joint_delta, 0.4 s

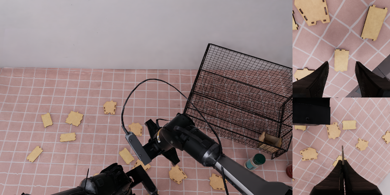R joints 43 96 -79 3 61 -84, 262 -26 164, 15 18 -97, 79 57 23, 2. L joints -56 94 -46 -5 46 4, 141 77 41, -2 0 -100, -84 -55 2, 48. Camera 18 8 939, 47 0 -88, 0 -100 1

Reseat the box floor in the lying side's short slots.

R430439484499498499498 L577559423513522201503
